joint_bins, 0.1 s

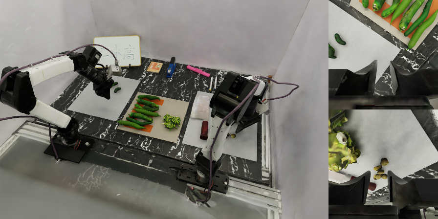R joints -23 98 66 -54 1 25, 265 -405 54, 6 -4 -100, -75 -66 -2, 40. L joints -11 65 52 -51 24 39, 227 210 130, 32 -47 -82, -82 -57 0, 28. Camera -427 -285 829, 66 21 -72, 30 -95 -1

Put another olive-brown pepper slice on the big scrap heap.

128 128 128 128 128 127 117 128 128 128 128 128 128 81
